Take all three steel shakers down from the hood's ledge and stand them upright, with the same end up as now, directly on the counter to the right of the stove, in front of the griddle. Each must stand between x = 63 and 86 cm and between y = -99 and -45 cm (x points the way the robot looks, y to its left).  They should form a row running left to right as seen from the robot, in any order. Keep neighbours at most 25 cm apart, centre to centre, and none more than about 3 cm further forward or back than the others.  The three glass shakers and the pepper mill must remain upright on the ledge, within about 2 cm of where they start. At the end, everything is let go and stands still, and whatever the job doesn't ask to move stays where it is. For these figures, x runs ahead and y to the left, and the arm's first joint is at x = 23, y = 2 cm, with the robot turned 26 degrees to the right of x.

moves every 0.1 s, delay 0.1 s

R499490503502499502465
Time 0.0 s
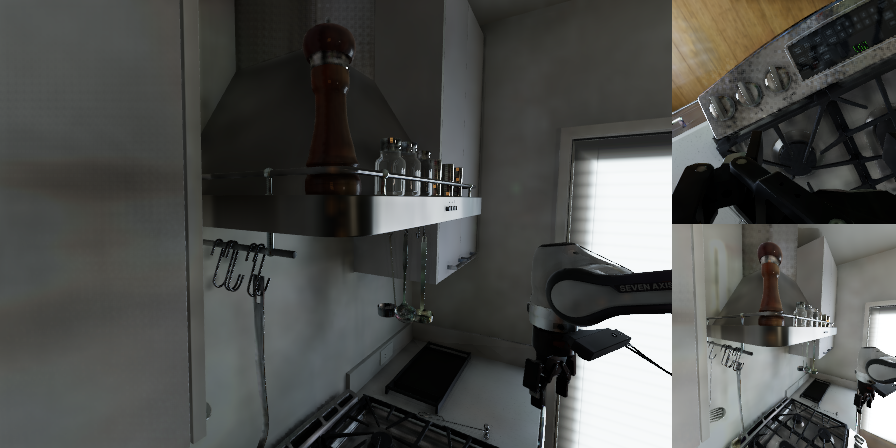C505 R619611417500600499411499454088e674530312

R498481506504498503465
R497463512509497507467
R495447517512495510478
R495431520516494513489
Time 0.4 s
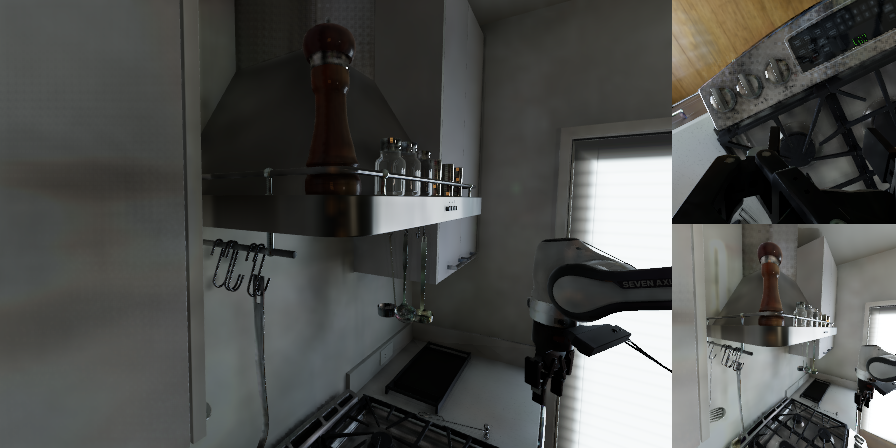C505 R618607419498600503411499454059e675531311

R494422522517492515500
R492417522518492516500
R490416522518491516500
R489417523518491516500
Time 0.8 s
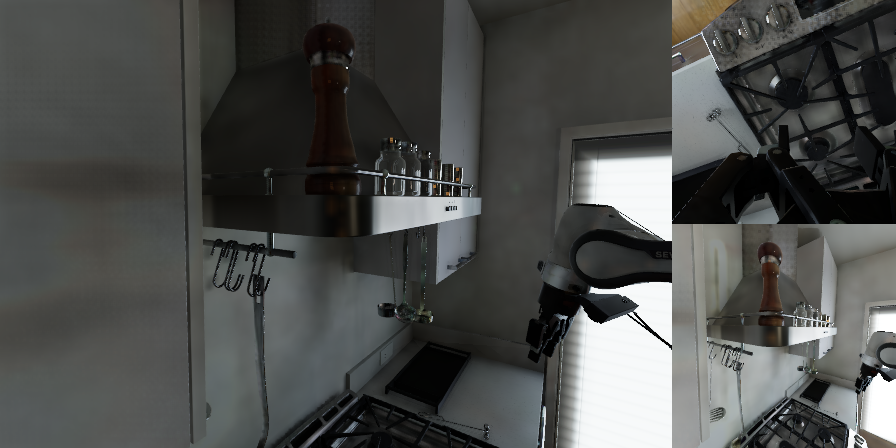C505 R617585426484597519414497448053e679534306

R489418524518490516500
R489418525518490516500
R490418525518491516500
R490417525518491516500
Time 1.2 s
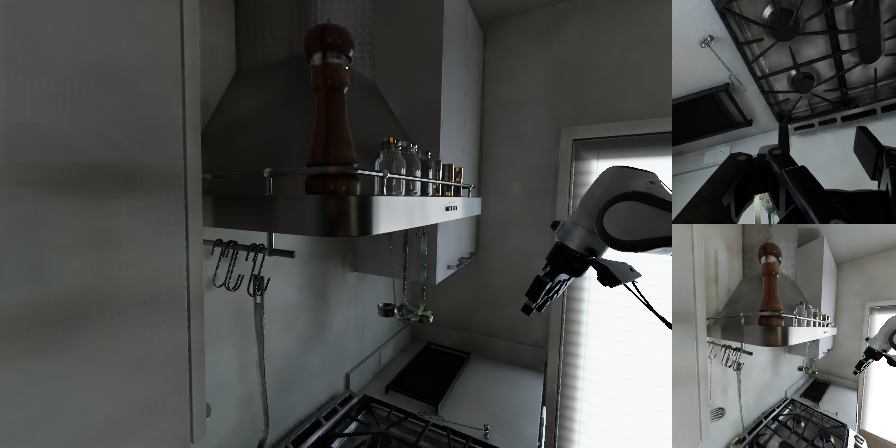C505 R614562433468588535419494441053e683536304

R490417525518491515500
R489417525518490515500
R489417526518490515500
R489417527518490515500
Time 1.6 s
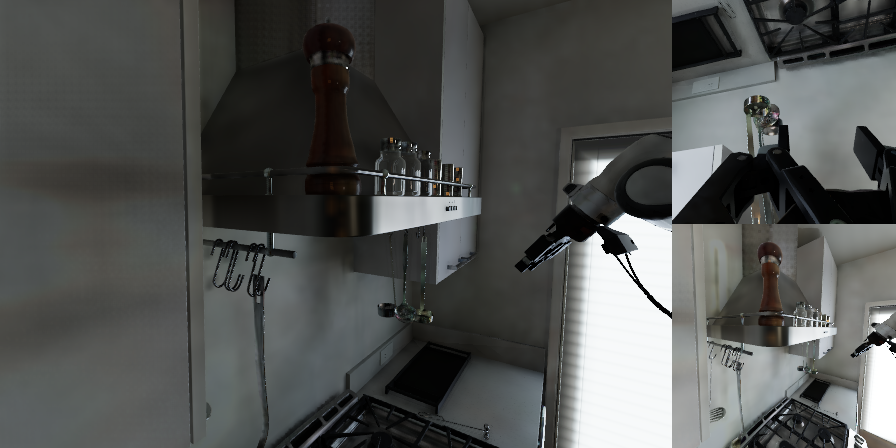C505 R612538439452574547425493435053e687536306

R489417529519491515500
R489416530519491514500
R489416530519491514500
R487416531519491514500
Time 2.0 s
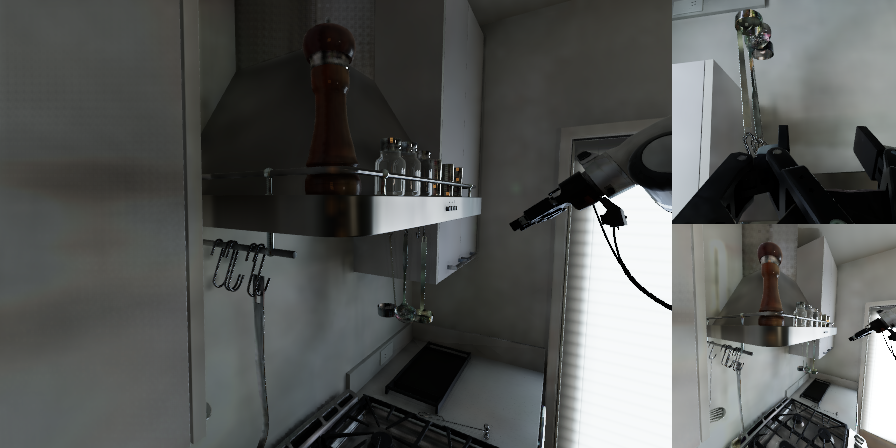C505 R610514446438555555431495428053e689535312

R486416532519491514500
R479420534515493510500
R474425536512494507500
R469436535508497503500
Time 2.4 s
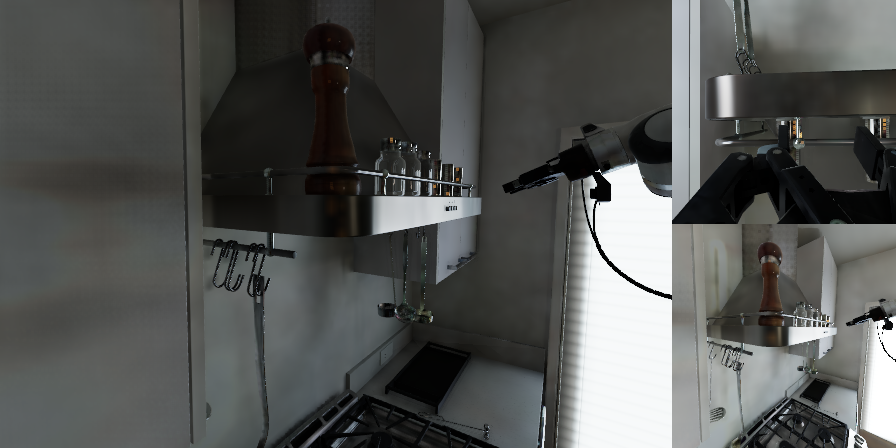C505 R607492453427537558437497423053e689532321

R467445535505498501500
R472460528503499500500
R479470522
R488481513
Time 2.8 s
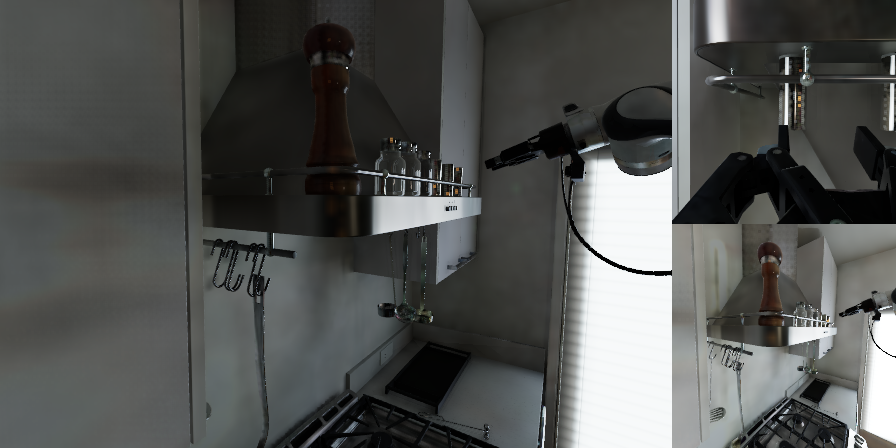C505 R599478461426532559438499422053e681529332

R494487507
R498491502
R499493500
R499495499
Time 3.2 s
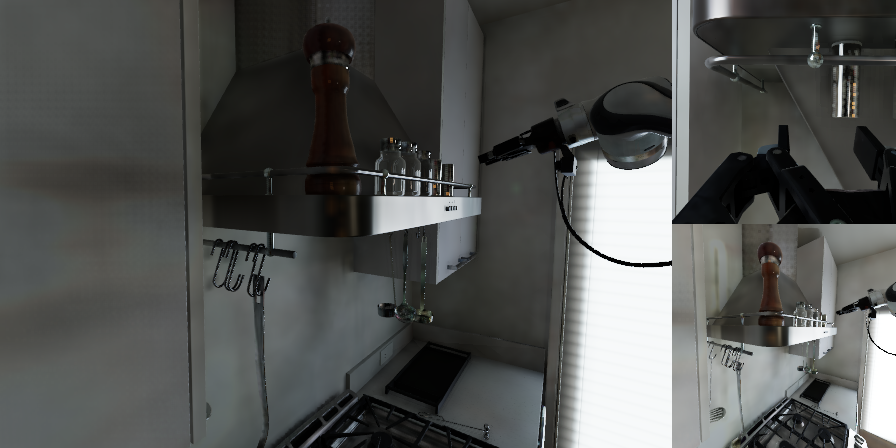C505 R597475463426531560437500422053e677528335

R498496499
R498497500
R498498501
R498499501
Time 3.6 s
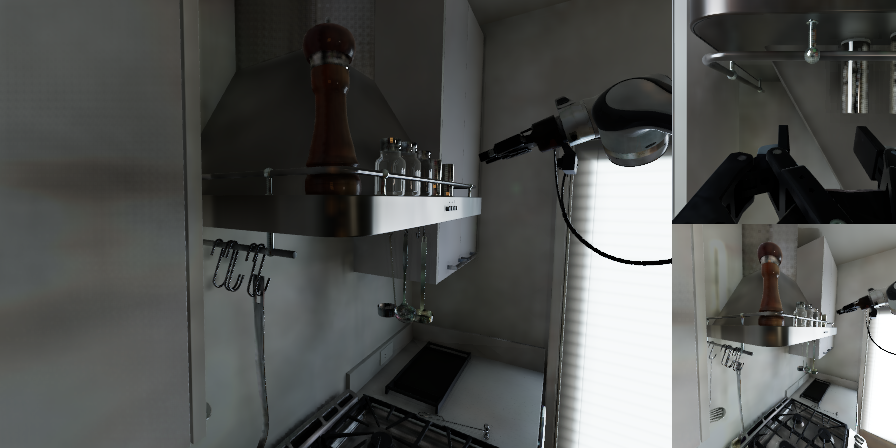C505 R597474463425532559438499421053e677528336

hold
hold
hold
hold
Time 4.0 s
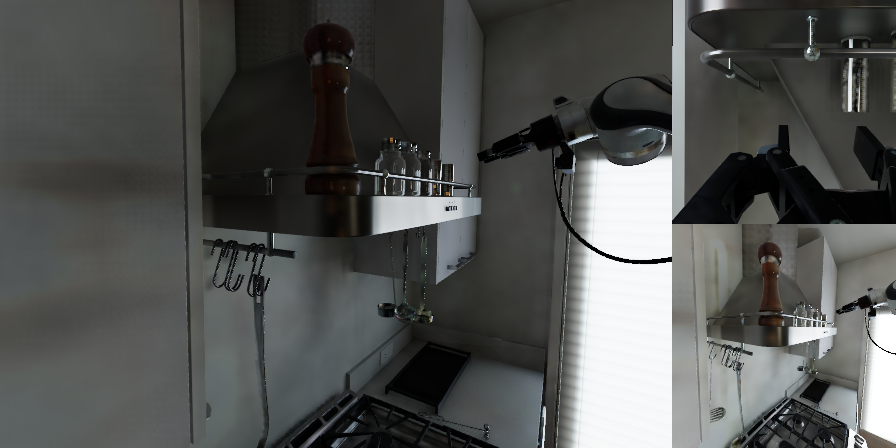C505 R596474463425532558438500421053e676527337

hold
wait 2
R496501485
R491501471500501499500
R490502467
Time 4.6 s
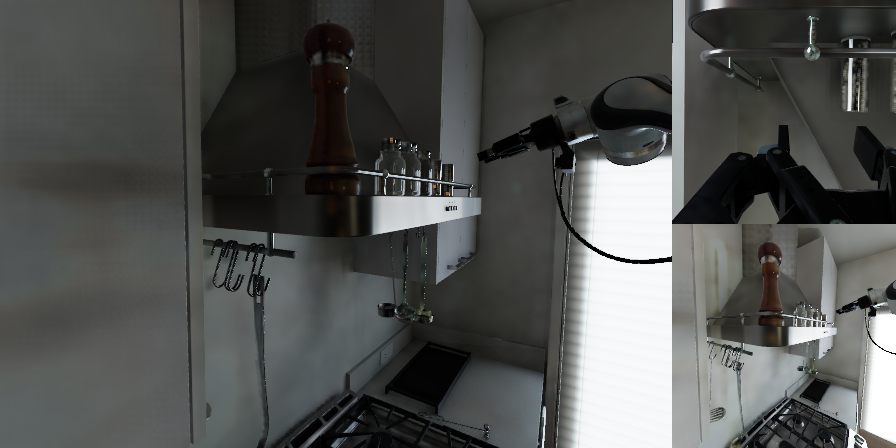C505 R596474462425532558439500421053e676527336

R485505464499504499500
R484507467498505499500
R483509471499506499500
R484508476499506499500
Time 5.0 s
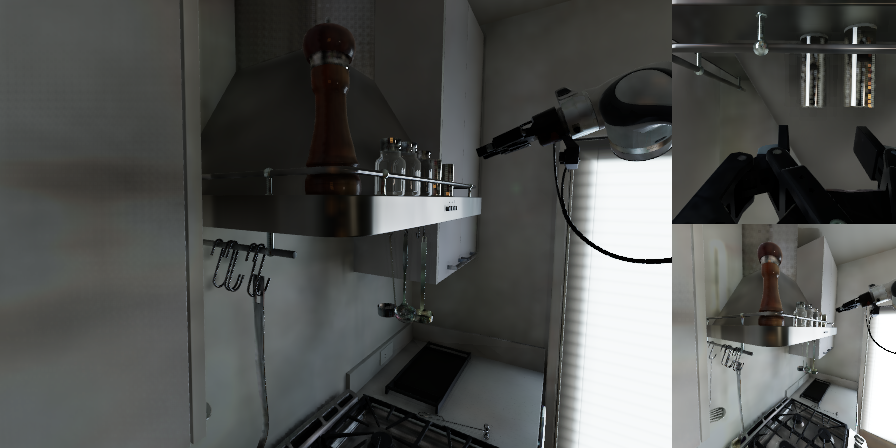C505 R590473452425533557440500420053e678528332

R488508483500506499500
R491506488500506500500
R493505492501506500500
R494505494501506500500
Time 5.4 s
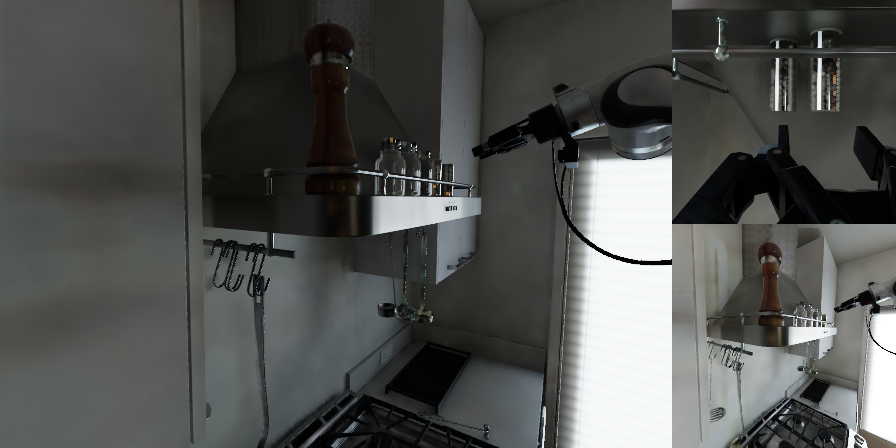C505 R585474446425535557439499421053e678528329

R494505495501506500500
R494504495501506500500
R494504496501506500500
R495503496502505500500
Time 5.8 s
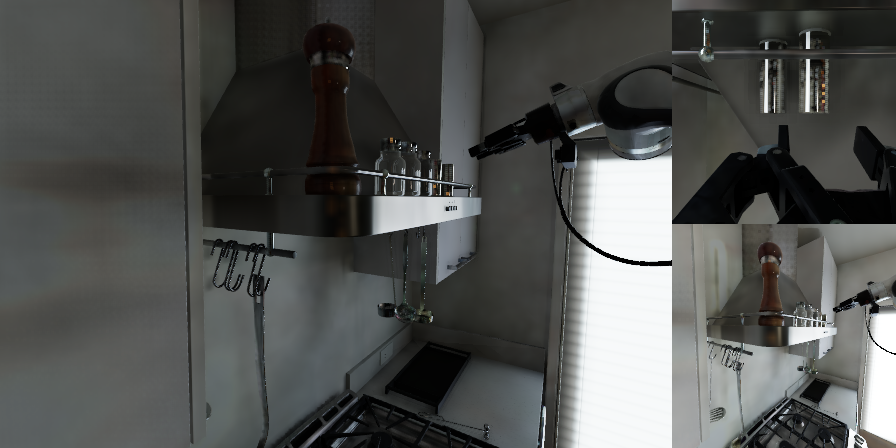C505 R583474444426535557438499421053e677528328

R496503497502505500500
R499503499502505500500
R501503500501505500500
R502503500501505501500
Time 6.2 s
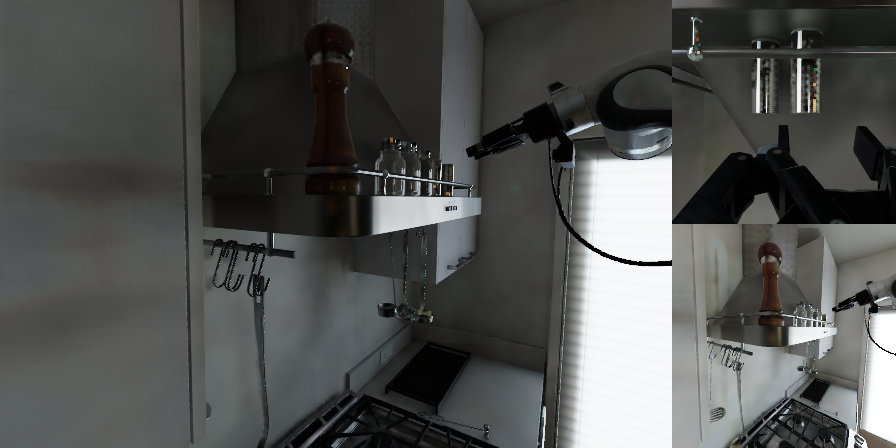C505 R581474443426535558438500421053e677528328

R502503500501505501500
R502503500501505500500
R501503499501504500500
R501502499
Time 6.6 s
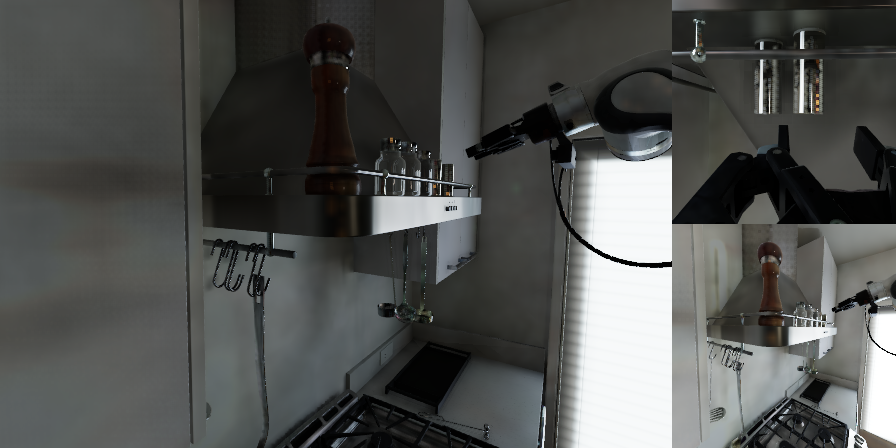C505 R581474443428535560436500423053e677528327

hold
hold
hold
hold
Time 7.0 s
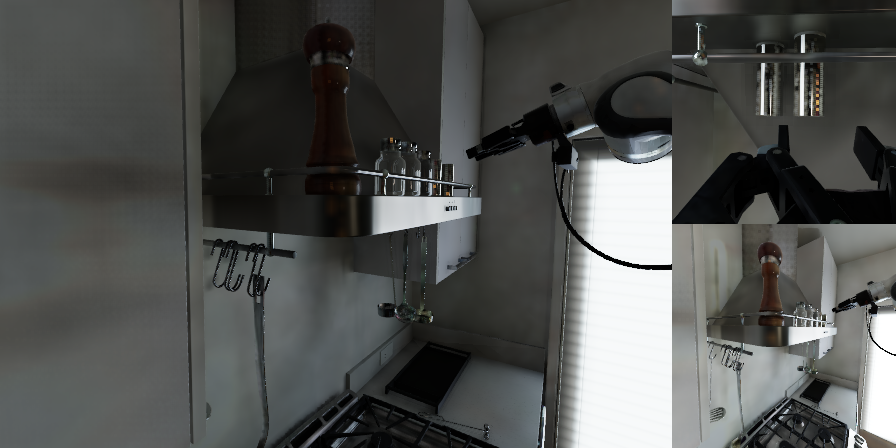C505 R582475443429534561435500424053e677528326

hold
hold
R495503505500500500489
R491506509500500500489
R487508512500500500491
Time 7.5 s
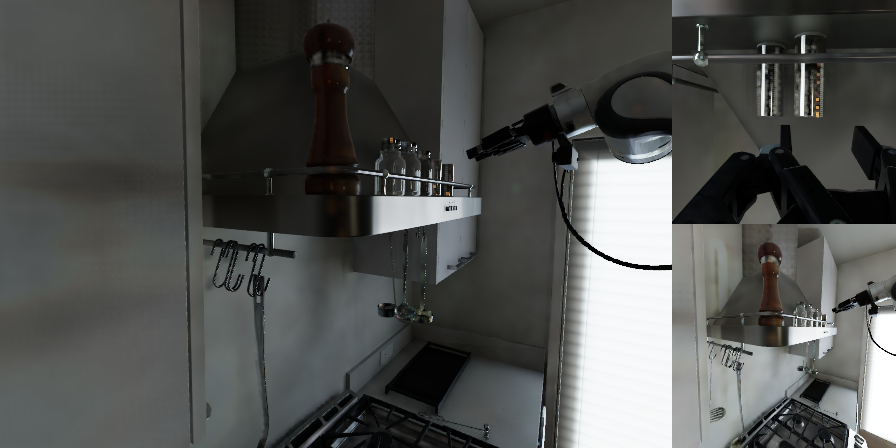C505 R582475443429534561435500424046e677528326

R484510514
R482510515
R481509515
R481508514
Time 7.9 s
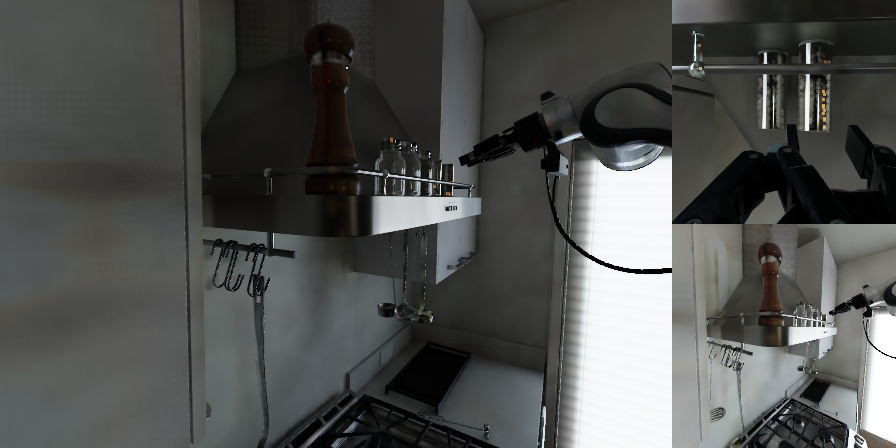C505 R578479447430535562434500425041e675528327

R481508513
R485505509
R486504508
R487503506
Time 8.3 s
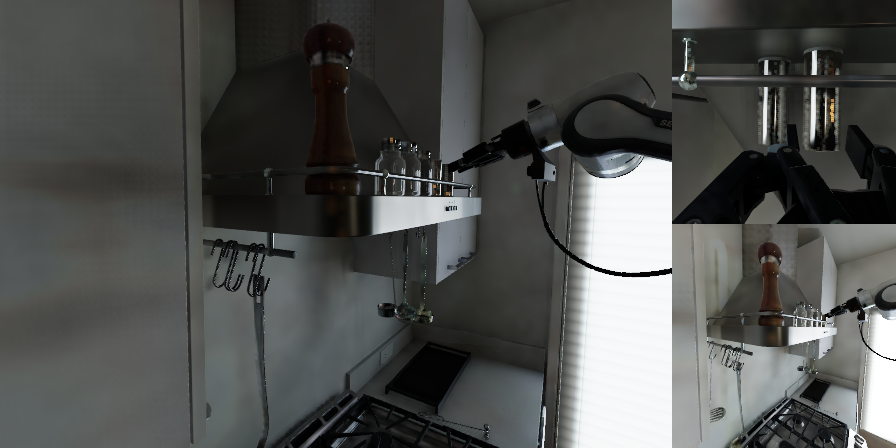C505 R574482451430535562433500425041e673527329

R487502505
R488502504
R488502504
R488502504
